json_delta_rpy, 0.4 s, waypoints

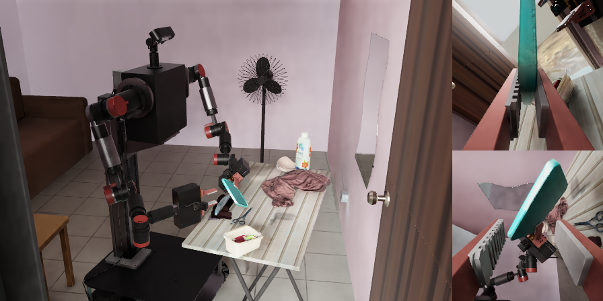R 414 -352 187, 54 84 1, 1 0 -100, 42. L 446 -207 169, 35 -94 -1, -68 -25 -69, 9. Camera 950 -1673 888, -32 88 -34, 94 35 0

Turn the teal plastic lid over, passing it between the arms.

{"right": {"position": {"x": -1.1, "y": 3.2, "z": -0.5}, "rotation": {"roll": -0.1, "pitch": -0.4, "yaw": -0.2}}, "left": {"position": {"x": 0.1, "y": 0.1, "z": -0.1}, "rotation": {"roll": -18.1, "pitch": 40.7, "yaw": -6.6}, "grip": 0.00}}
